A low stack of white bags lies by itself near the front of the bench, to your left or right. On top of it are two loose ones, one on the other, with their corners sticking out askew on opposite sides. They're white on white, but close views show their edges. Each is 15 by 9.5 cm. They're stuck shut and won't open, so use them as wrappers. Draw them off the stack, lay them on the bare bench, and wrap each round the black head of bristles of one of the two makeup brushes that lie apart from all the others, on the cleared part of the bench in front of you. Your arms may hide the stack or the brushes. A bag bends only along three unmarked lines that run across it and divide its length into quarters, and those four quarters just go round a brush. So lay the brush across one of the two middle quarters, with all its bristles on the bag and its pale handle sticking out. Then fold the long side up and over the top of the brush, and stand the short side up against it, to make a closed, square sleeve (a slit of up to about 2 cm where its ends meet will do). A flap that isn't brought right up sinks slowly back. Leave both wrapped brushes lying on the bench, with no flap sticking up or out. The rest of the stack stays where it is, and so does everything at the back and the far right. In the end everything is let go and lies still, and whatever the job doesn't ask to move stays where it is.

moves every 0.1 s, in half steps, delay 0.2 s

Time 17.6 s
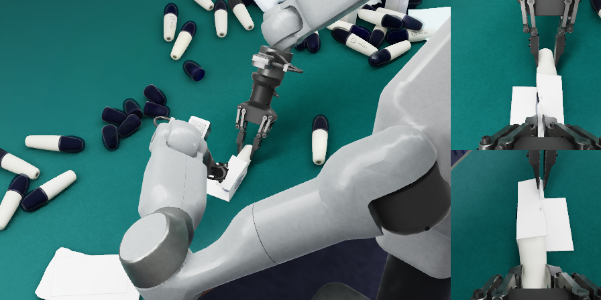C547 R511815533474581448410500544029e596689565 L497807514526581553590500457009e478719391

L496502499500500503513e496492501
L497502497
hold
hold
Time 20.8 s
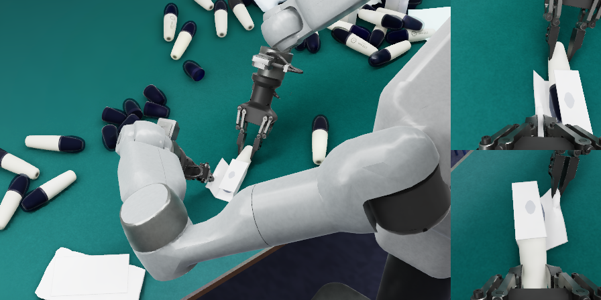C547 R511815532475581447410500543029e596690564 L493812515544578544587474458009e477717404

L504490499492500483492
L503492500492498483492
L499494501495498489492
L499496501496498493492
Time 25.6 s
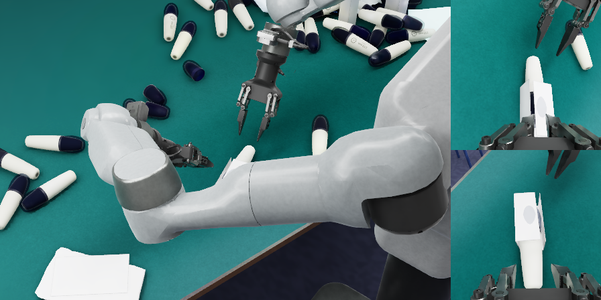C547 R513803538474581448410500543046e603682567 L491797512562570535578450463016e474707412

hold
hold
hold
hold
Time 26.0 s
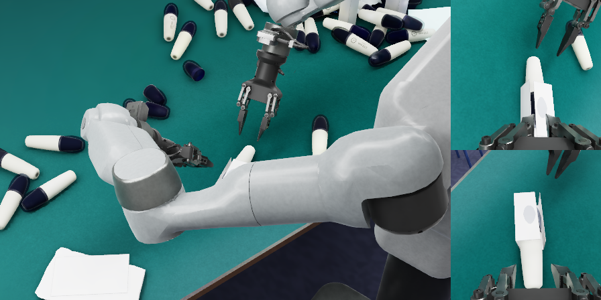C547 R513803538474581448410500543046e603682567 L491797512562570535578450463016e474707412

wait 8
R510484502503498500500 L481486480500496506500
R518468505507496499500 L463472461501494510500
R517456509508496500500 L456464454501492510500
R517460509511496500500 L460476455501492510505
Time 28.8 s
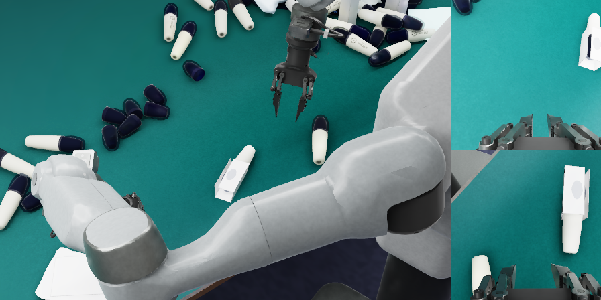C547 R536792542488595473404495527046e620666568 L454793474528582549596477483020e472691371

R522498509511492497500 L463508455503494509500
R528498509513492496500 L447512440501490510500
R515496505509496497500 L471512461500494506500
R518500505507496499505 L471510464501494507500
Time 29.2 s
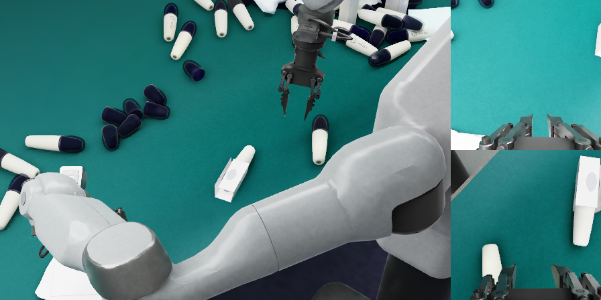C547 R541792544491597479403495522046e622665567 L446794466521583552598483488020e475690364

R524502508511492497505 L461512454503492509500
R531504506513492496500 L449514438501488510500
R517500503509494497500 L468510461500492506500
R518504505509494497500 L470512463501494504500
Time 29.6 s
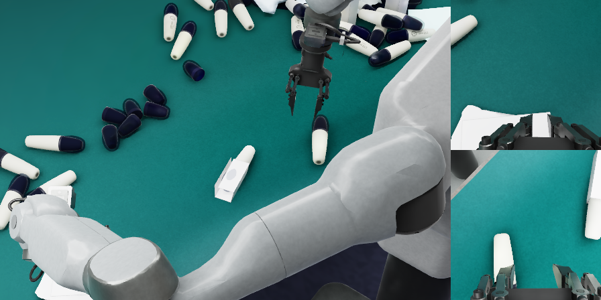C547 R546793545494599486402496518050e624663567 L438796457513583554599489493020e477690359

R522508509511494497500 L460514455503494509500
R527508505510492496500 L450516442501490510500
R515504505507494499500 L468512461501492507500e513510479
R513504504507496499500 L477514470501494504500e510512485
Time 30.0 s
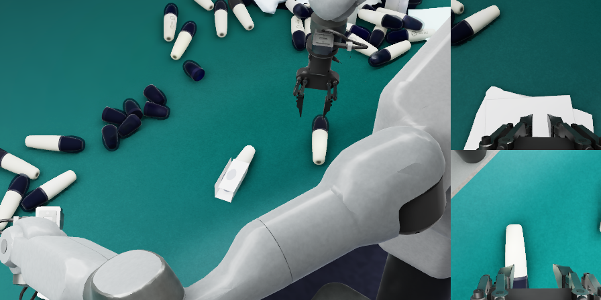C547 R551795546497600492401498514050e624662567 L430797449506582556600494498020e479690355

R513506504507496499500 L476512473503496503500
R511506503506496497500 L475512471501494504500
R507504504 L481510474501494504500
R504502504504496499500e504504501 L486508483
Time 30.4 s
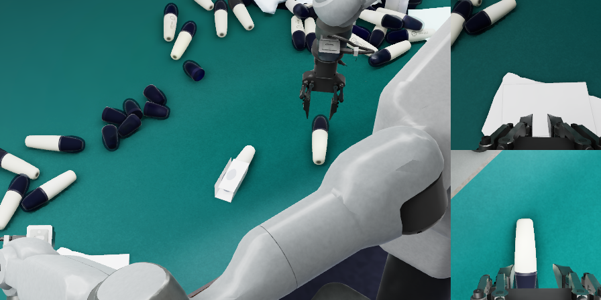C547 R554796546499600496401500512050e624662567 L426800444501582557600497501020e480691353

R506502503 L488508484
R503502500 L490506487501498501500
R503502503503498500500 L493506490
R503502503 L493506490
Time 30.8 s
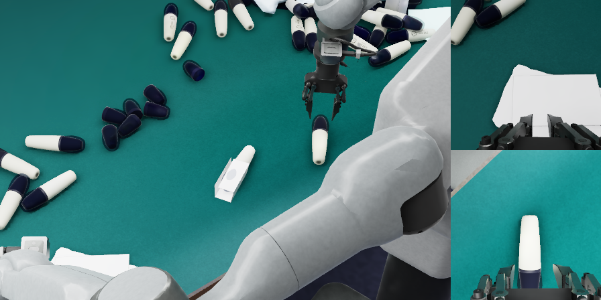C547 R555797547500600498400500510050e624663567 L423801442499581558600499503020e481692352

R503504500 L493504490499498501500
R501502501 L495504491
R501502501503498500500 L497504491
L499504493
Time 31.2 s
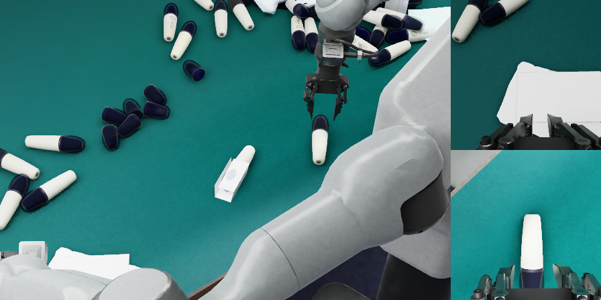C547 R556797547500600499400500509050e625663567 L422801440498581558600500504020e481692352

L501504496
L501502496
L501502496
hold
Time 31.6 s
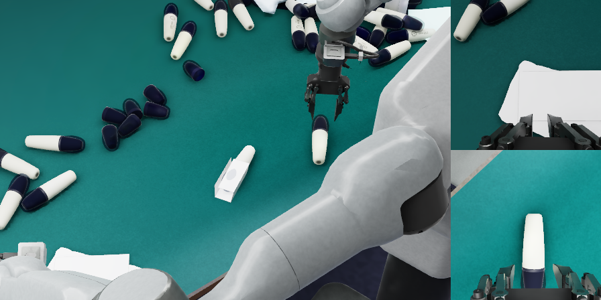C547 R556798547501600500400501509050e624663567 L421802440498581558600500504020e481692352

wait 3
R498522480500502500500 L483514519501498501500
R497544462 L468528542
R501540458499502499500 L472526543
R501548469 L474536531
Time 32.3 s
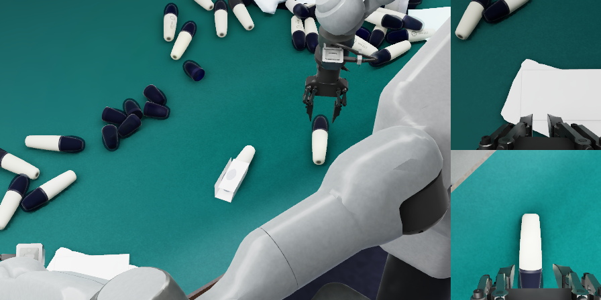C547 R555801544500600501400499510050e621665567 L419805443497581558600500504020e480694356

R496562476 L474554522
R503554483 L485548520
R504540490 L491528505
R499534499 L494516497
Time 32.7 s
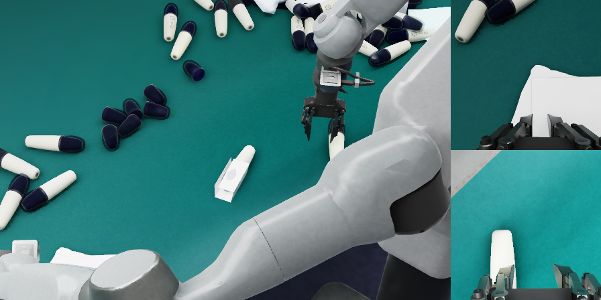C547 R555811540500600501401500510050e615670568 L415813449497581559600500504020e477699365

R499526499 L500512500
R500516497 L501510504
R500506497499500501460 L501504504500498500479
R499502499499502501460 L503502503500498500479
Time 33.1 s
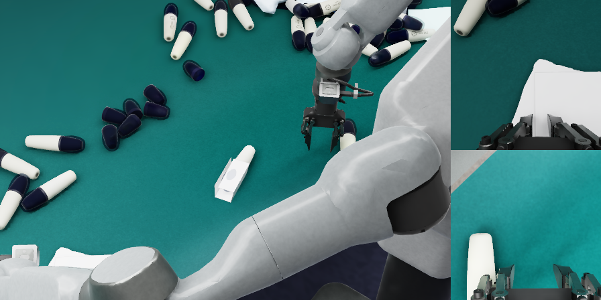C547 R555816540500600501401500510050e612673568 L414815449497581558600501505020e476702367

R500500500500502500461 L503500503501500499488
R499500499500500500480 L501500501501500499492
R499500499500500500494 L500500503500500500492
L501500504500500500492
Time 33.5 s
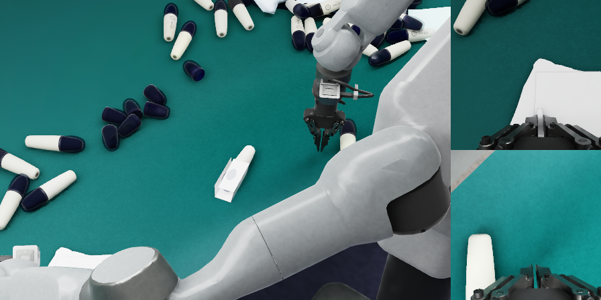C547 R555817540500600501401500511000e612673568 L414816448497581558600500505009e476702367

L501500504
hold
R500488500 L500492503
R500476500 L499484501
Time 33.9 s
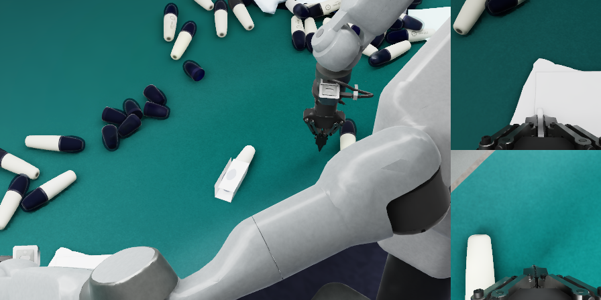C547 R555817540500600501401500511000e612673568 L414816449497581558600500505009e476702367

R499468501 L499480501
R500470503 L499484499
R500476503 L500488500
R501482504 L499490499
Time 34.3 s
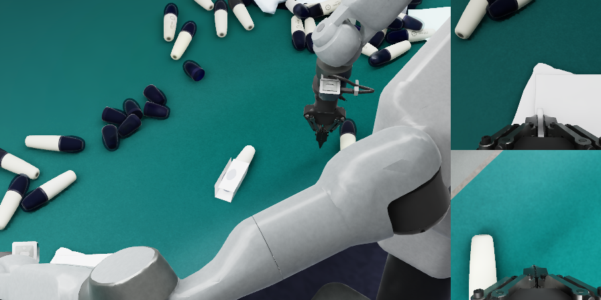C547 R555812539500600500401500510000e614671568 L414813449497581559600500505009e476700366

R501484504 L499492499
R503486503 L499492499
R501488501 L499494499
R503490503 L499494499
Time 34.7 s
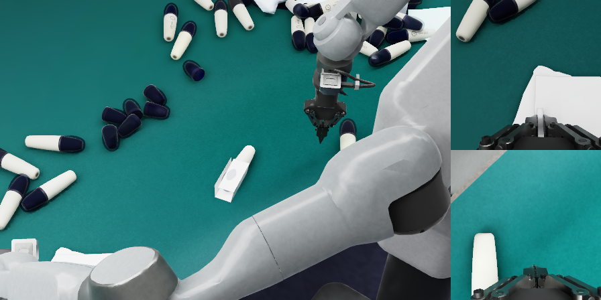C547 R555809539500600500401500510000e615669568 L414812449497581559600500505009e476700365

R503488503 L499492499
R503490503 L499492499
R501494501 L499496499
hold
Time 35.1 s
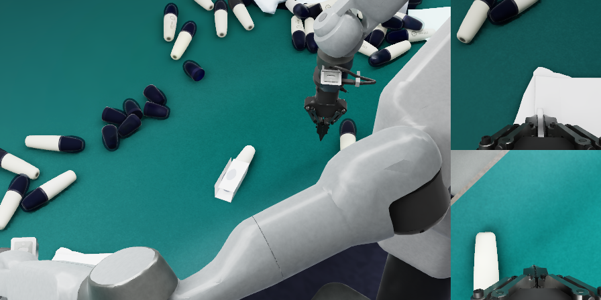C547 R555807539500600500401500510000e617668568 L414811450497581559600500505009e476699365

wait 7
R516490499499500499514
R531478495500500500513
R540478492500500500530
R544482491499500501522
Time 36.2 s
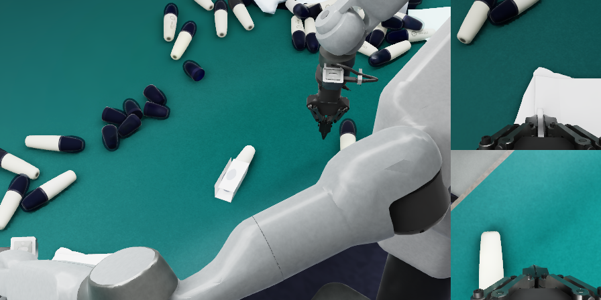C547 R558805539500600501401500511011e620667568 L414810449497581558600500505009e476699365

R547492494500502500534
R550498491500502500524
R540516492500500500515
R530532494
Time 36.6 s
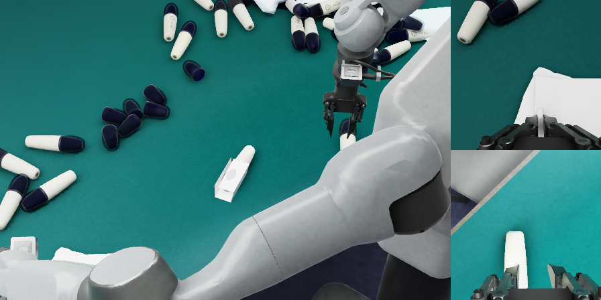C547 R567803537501600501401500511049e628666567 L414810449497581558600500505009e476699365

R518544496
R511552497
R504550499
R501546499
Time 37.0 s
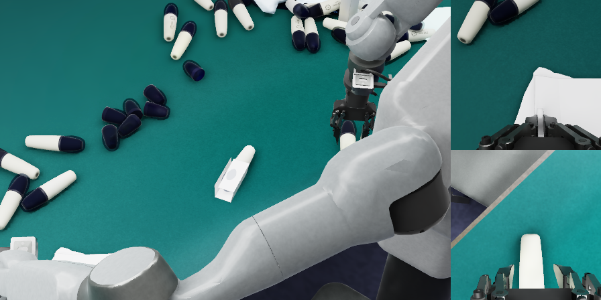C547 R571810537500600501401500511052e629669567 L414810449497581558600500505009e476699365

R501530499
R501518499
R496508499499500501460
R494504500499500501460
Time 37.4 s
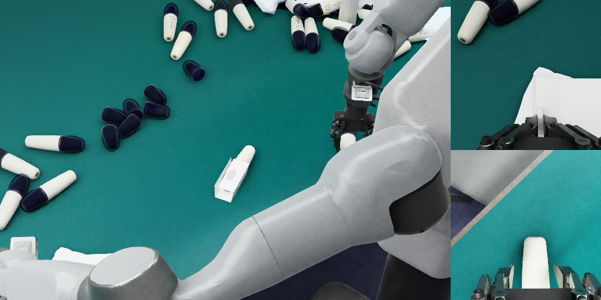C547 R572816536501600500401501511052e626672568 L414810449497581558600500505009e476699365

R497502500500500500460
R497500500500500500472
R497500500500500500472
R497500500500500500472
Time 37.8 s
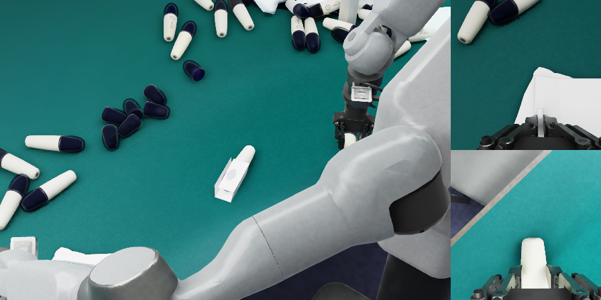C547 R572816536501600500401501511030e625672568 L414810449497581558600500505009e476699365

R499490499
R500476500
R497452500
R497436503
R494456503
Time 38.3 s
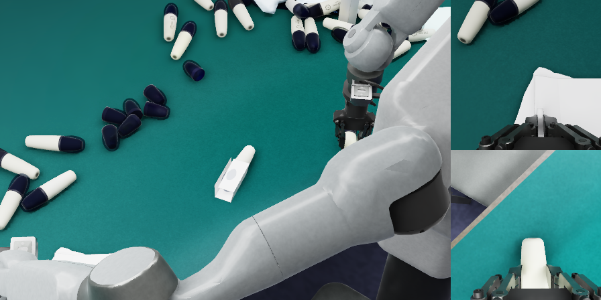C547 R572812536502600500401502511030e627670568 L414810449497581558600500505009e476699365

R493482504
hold
hold
hold
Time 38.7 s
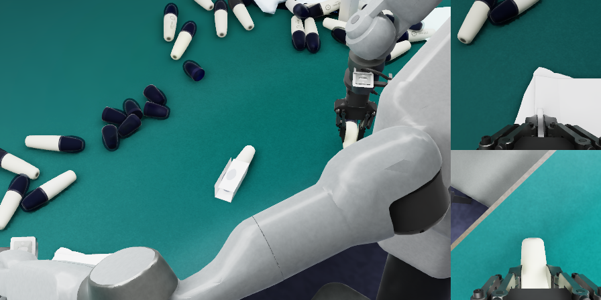C547 R571807536501600500401501512030e631668567 L414810449497581558600500505009e476699365

hold
R483482497500516503490 L498500513
R463466494500532506490 L497500523
R446464493500536506490 L497498534500504500492
R444472493500536506490 L497500534
R445480495500536506490 L495500532
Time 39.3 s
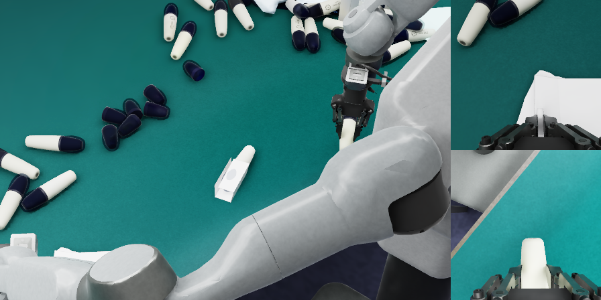C547 R566802535499600500405499530030e631668567 L414810453497581558600500504009e475700367

R448482495498536507490 L497502531
R448484495498538507490 L497498534500502500492
R450484500501536504490e397414488 L499498534
R449482507504534501490e407430484 L501500533
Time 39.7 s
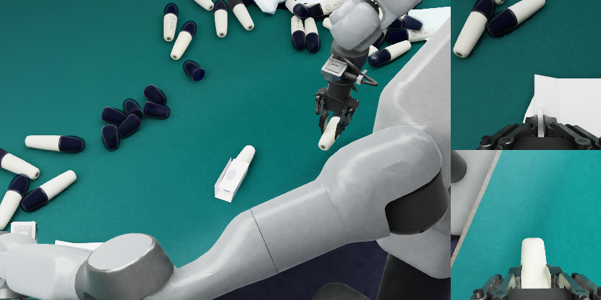C547 R556798532494600498418497556030e624665567 L413810459498581558600500503009e474701372

R448482506503534503490 L502502531
R449486502501534504490 L501500533501502501492
R449486499500536506490e452478488 L499498534
R448486498499536504490e456484489 L502498534
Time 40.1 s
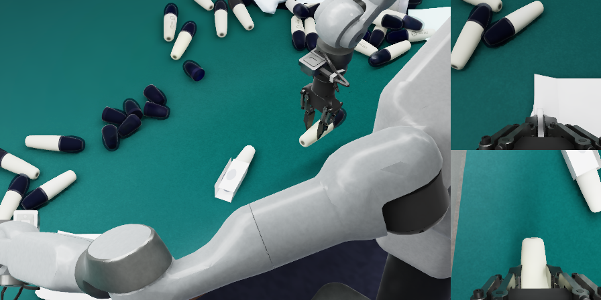C547 R548796532493600499433496574030e611656565 L413811464498581558600500502009e473702376

R448488500499536504490 L505500534
R445490498497536506490 L508500531501502499492
R449494493496536504490e459492489 L509500533
R451494492496536504490e449480482 L508498531
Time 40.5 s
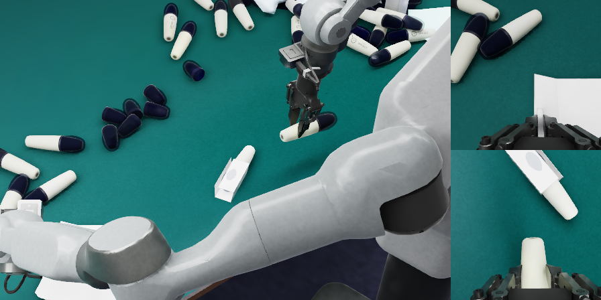C547 R537793532489599500456495590030e604654564 L414810470499581558600501501009e473702380

R450492500499534504490 L509498533
R449492499499536504490 L512498533
R448492495496538504490e452482479 L516500534
R449494491494536506490e448476475 L518500533500502500492
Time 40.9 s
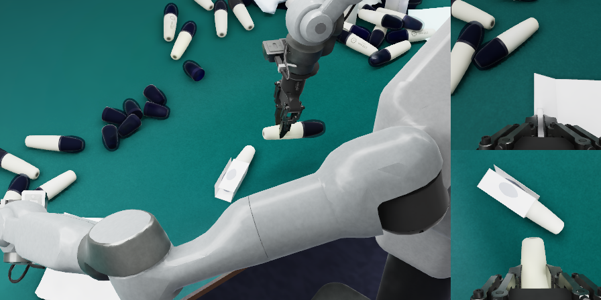C547 R527791531486599500486498599030e596652561 L416810476499581558600500501009e472703383

R450494500499534504490 L519500531
R451496498496536504490 L519498531e503512506
R449496493494536506490 L522500532e504514504
R449498493493536504490e469510491 L526502530
